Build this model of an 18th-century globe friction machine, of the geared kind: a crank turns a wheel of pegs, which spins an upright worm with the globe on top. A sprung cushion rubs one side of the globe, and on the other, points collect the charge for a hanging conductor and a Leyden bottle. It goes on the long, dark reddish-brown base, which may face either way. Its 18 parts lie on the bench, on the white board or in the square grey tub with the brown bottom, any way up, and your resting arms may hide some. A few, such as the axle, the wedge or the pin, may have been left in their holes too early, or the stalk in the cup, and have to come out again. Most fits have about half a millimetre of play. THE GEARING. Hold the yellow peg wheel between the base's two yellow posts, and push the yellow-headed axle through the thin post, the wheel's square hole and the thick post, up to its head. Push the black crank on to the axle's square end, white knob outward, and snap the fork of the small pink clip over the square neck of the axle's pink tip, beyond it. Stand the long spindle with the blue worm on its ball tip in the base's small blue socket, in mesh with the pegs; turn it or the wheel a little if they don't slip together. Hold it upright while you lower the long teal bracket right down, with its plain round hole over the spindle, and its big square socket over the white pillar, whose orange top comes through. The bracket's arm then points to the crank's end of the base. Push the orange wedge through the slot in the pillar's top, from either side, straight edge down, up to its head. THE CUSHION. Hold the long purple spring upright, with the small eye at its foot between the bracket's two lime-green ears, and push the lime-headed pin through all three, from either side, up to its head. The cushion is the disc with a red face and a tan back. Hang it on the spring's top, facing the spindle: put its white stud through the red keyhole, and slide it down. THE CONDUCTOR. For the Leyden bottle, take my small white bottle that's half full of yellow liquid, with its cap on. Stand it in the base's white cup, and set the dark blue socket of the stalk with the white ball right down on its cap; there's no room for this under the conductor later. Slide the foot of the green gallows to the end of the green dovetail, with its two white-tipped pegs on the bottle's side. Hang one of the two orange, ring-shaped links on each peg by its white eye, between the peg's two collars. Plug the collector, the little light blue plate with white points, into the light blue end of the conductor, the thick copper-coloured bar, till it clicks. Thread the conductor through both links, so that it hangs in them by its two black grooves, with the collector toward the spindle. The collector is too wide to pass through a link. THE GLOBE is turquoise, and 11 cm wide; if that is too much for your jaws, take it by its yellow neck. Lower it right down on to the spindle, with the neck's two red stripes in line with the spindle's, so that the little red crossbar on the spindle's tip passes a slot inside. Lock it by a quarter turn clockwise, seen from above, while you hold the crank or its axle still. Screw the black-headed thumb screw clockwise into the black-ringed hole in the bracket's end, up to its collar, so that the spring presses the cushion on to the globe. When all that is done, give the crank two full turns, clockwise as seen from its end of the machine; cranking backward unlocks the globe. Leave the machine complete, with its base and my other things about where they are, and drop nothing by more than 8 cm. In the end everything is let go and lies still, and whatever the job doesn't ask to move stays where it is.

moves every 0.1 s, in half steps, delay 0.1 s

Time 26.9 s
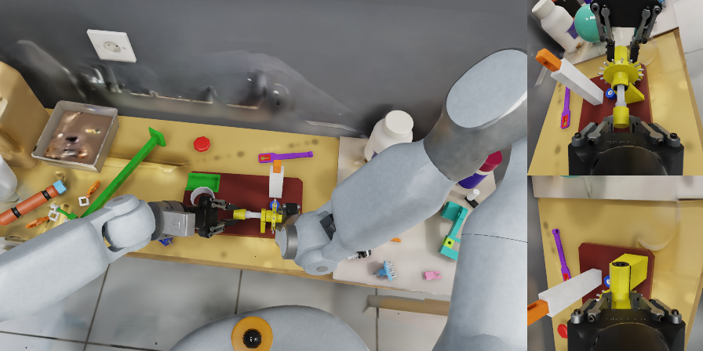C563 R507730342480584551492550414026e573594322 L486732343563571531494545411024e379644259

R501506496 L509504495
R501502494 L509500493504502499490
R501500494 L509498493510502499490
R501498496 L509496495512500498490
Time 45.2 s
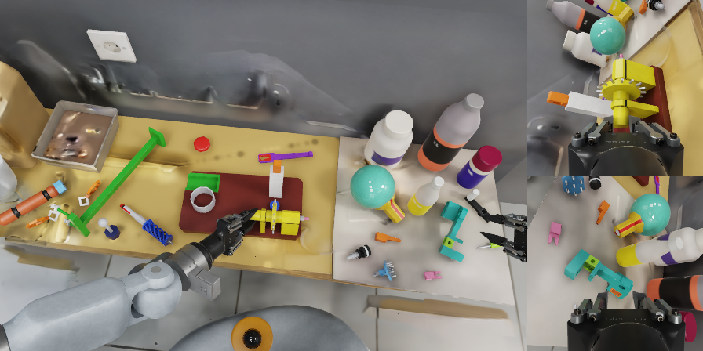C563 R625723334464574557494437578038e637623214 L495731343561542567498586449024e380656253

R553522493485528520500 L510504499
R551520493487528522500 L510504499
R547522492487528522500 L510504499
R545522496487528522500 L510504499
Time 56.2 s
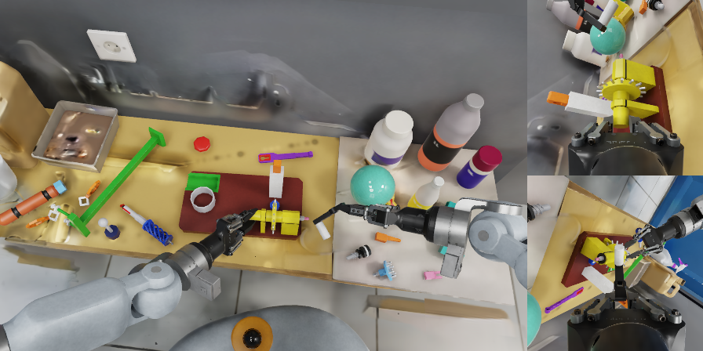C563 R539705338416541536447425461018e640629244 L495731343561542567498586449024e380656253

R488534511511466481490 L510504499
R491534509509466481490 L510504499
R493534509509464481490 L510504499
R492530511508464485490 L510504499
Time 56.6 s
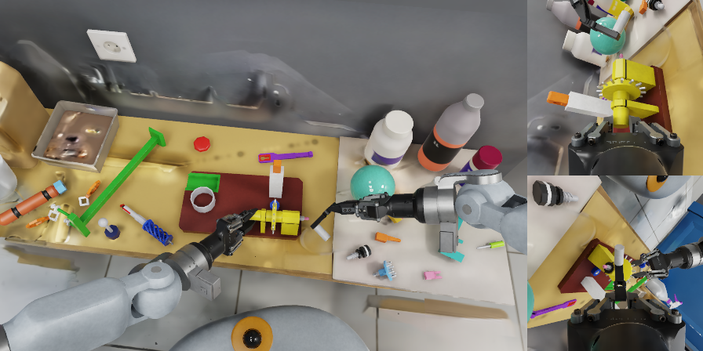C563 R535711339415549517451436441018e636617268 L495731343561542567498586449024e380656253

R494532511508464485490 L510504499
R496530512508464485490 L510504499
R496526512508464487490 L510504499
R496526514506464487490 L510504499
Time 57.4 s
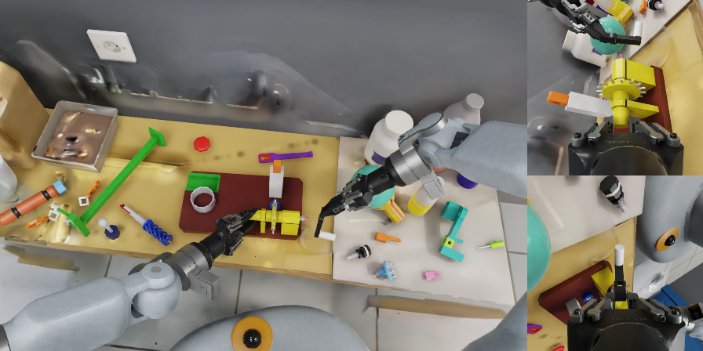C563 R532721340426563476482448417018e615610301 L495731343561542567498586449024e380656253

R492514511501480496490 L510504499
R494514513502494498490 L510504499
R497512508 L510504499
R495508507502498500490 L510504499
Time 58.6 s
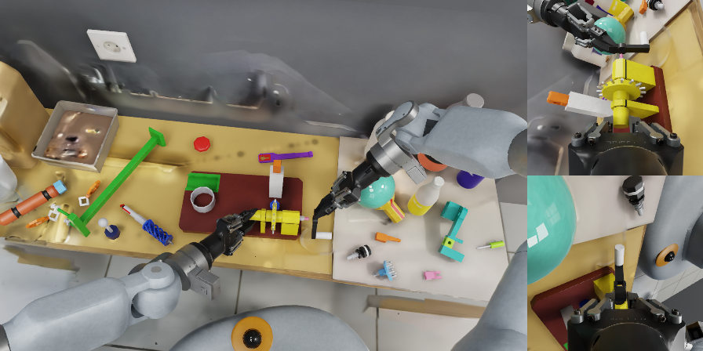C563 R529727341432565466493448415018e605613311 L495731343561542567498586449024e380656253

R499498506 L510504499
R499498504 L510504499
L510504499
L510504499
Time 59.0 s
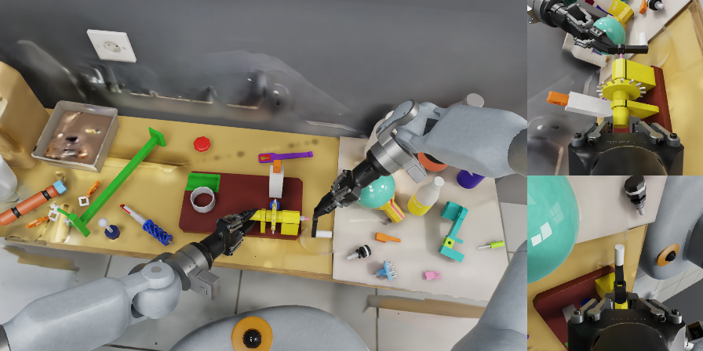C563 R529726342432566467492449415018e605612311 L495731343561542567498586449024e380656253

L510504499
L510504499
L510504499
L510504499
L510504499
R496500499 L510504499
R492498497 L510504499
R488498496 L510504499
R491498495 L510504499
R495500495 L510504499
R497500495 L510504499
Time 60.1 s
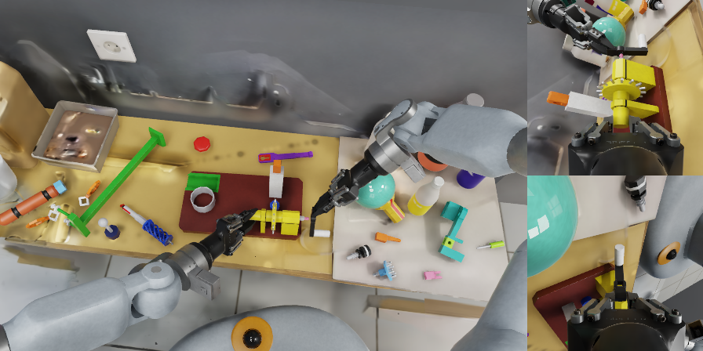C563 R527726342432566467492449414018e605612311 L495731343561542567498586449024e380656253

R497500495 L510504499
R499500496 L510504499
L510504499
L510504499
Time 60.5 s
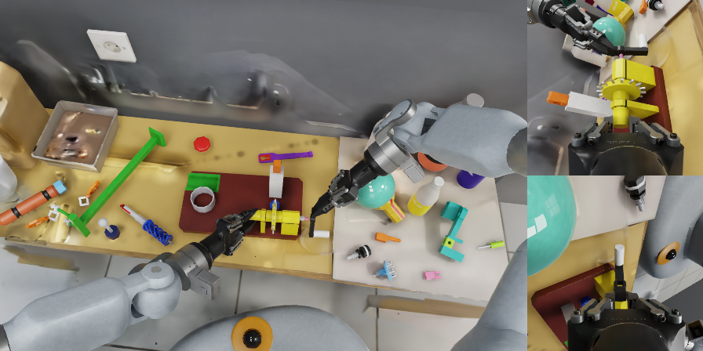C563 R527726342432566467492449415018e605612311 L495731343561542567498586449024e380656253

L510504499
L510504499
L510504499
L510504499
L510504499
L510504499
L510504499
R498502500500502500490 L510504499
L510504499
R494500499 L510504499
R492500501 L510504499
R488500500 L510504499
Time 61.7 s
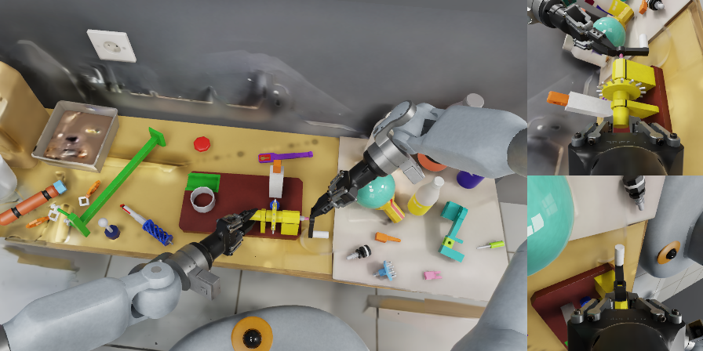C563 R527726341432566467492449415018e605612311 L495731343561542567498586449024e380656253

R486500500 L510504499
R484500502 L510504499
R482500501 L510504499
R480500501 L510504499
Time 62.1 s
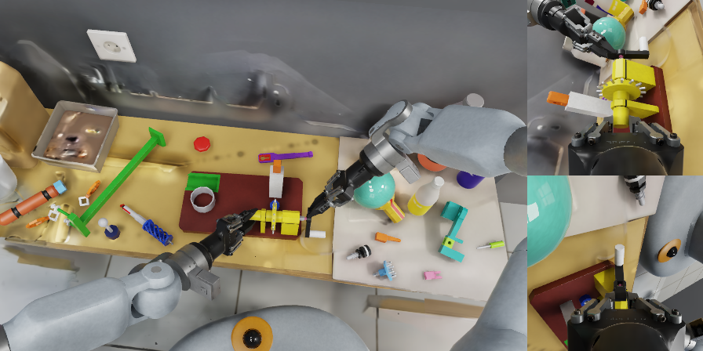C563 R524726342432566467491449415018e604612311 L495731343561542567498586449024e380656253

R482500501 L510504499
R486500502 L510504499
R486500502 L510504499
R486500502 L510504499
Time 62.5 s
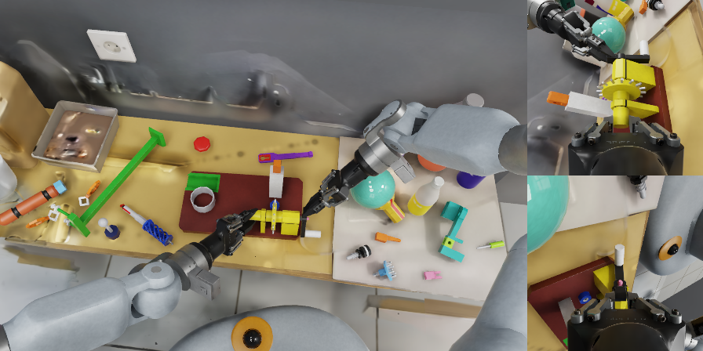C563 R522726342432566467492449415018e603612312 L495731343561542567498586449024e380656253

R486500502 L510504499
R488500500 L510504499
R492500501 L510504499
R492500501 L510504499
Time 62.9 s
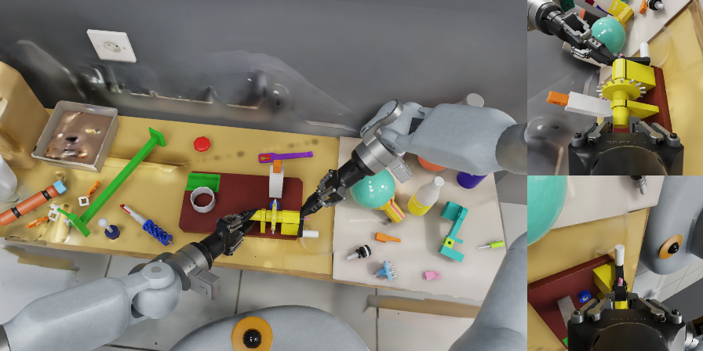C563 R521726342432566467491449415018e602612313 L495731343561542567498586449024e380656253

R492500501 L510504499
R492500501 L510504499
R492500501 L510504499
R494500501 L510504499
R494500501 L510504499
R492500501 L510504499
R492500501 L510504499
R494500501 L510504499
R494500501 L510504499
R494500501 L510504499
R492500501 L510504499
R496500501 L510504499
R500500500 L510504499
R500500500500500500514 L510504499
R498500500500500500513 L510504499
R500500500500500500511 L510504499
L510504499
L510504499
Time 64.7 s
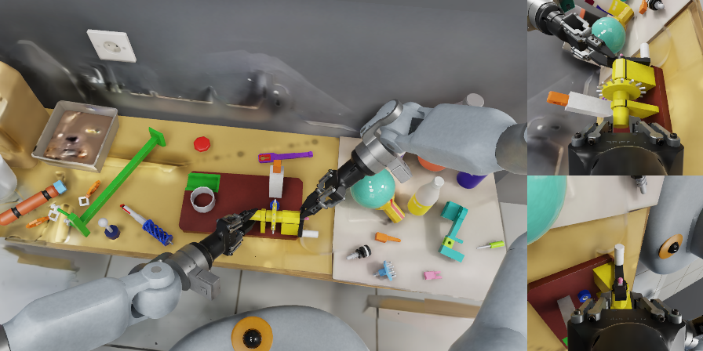C563 R520726342432566467491449415029e602612313 L495731343561542567498586449024e380657253

L510504499
L510504499
R508494503 L510504499498500500514
R513488508 L510504499498500500513
R519484511 L510504499498502500511
R520484513
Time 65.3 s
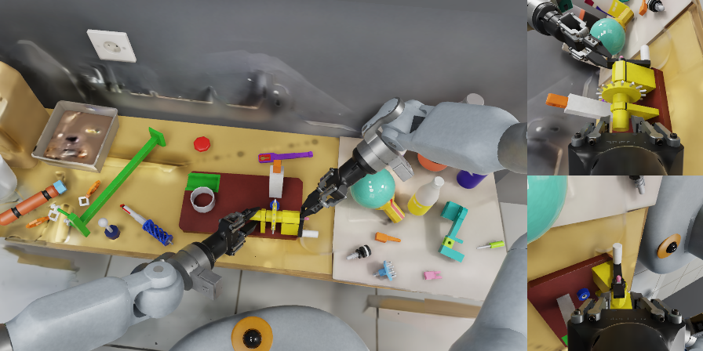C563 R521724342432565467492448415030e603612312 L496731343561542567497586449034e381657253

R535482511
R547478511
R564484505501494494500 L495496495
R571490496503486490500 L489492488
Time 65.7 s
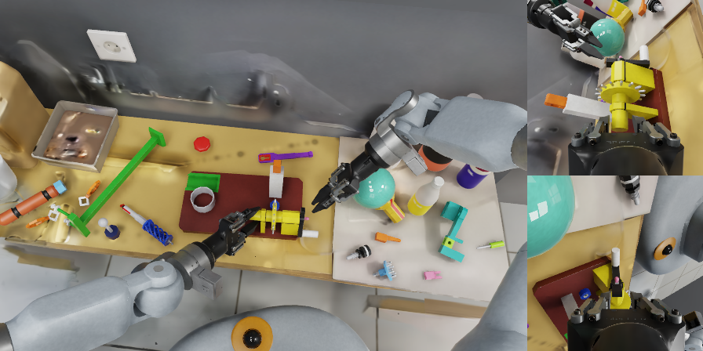C563 R529721343433566465493448415030e605610310 L496731343561542567497586448036e381657253

R549494499503490492500 L489492488
R549502493505490495500 L490492486
R563508482507486495500e523498481 L486492482
R571510480507486493500e527498478 L482492481
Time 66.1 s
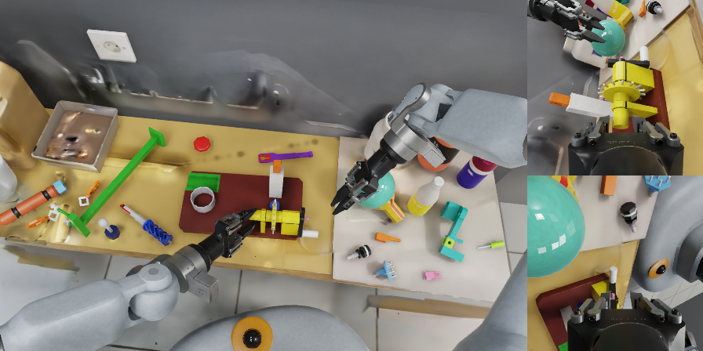C563 R540720341441571461499451413030e607607308 L494730341561542567498586448036e379655251

R564512477506488497500 L485492480
R560514474508490499500 L485490480
R565518471508492497500 L487490480
R563518470510494499500 L491494489
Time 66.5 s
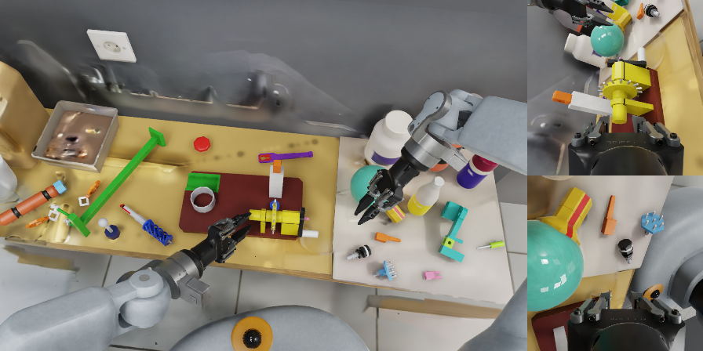C563 R554724336446575460506456410030e613607303 L491728338561542567497585448036e377653247

R561518470512494502500 L497498494
R561520468510496503500
R559518468512498504500
R563518468516500504500
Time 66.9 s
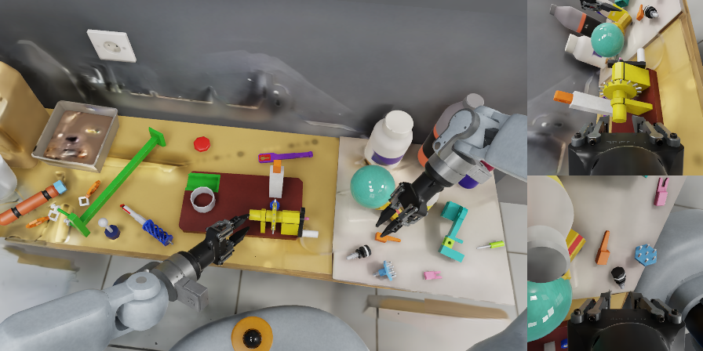C563 R567728330447577464510464407030e621608294 L490727337561542567498585448036e376652246

R559514468515500506500
R559510470515502508500
R558508472517504508500
R558508472517506508500
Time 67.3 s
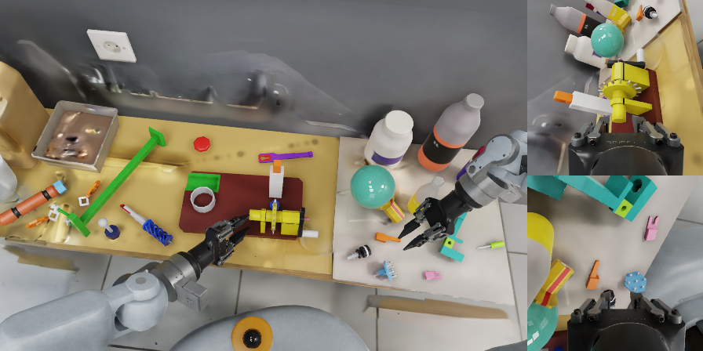C563 R580731324445579473512476404030e631612278 L490727337561542567497585448036e376652246

R556504473519508511500
R558502474520510513500
R549500481520510513500
R540496491519510511500e506544414
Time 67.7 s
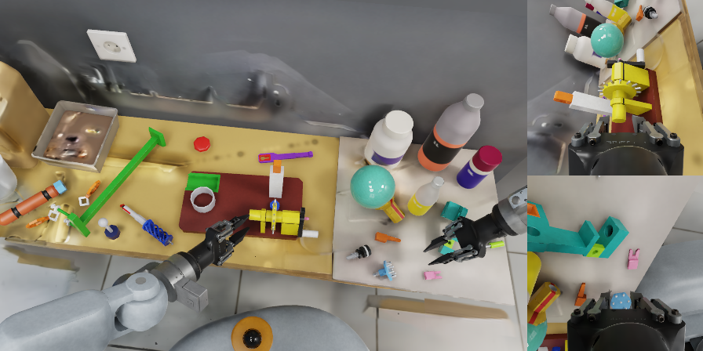C563 R593733316439578485510489401030e639624254 L490727336561542567497585448036e376652246

R537494493513508506500e503508450
R539504481506506503500
R533506482506504503500
R524504489
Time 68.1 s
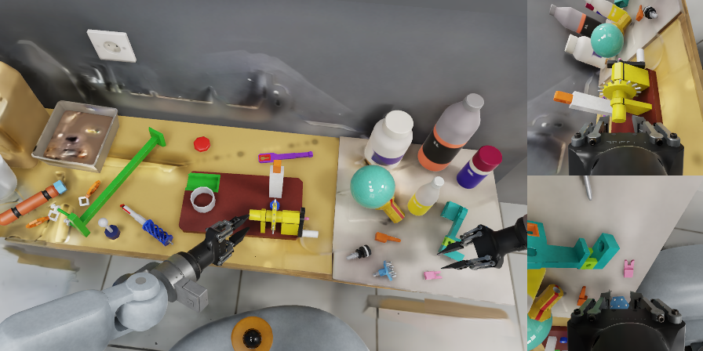C563 R599732315435576495506498400030e640630242 L490727336561542567497585448036e376652246

R515506492e502484500
R511508491e503478508
R514512486
R512510489
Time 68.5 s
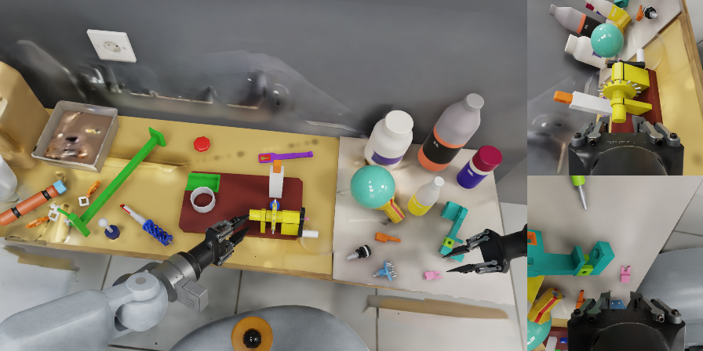C563 R602733313434575496505500400030e640629240 L490727336561542567497585448036e376652246

R509510493
R507510493
R509510491
R507508493
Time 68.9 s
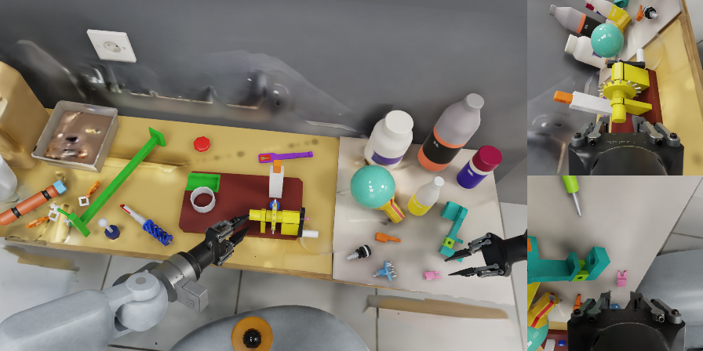C563 R603734312434575496505500400030e640628240 L490727336561542567497585448036e376652246

R507506495e501488506
R505504497e501488506
R504502499
hold
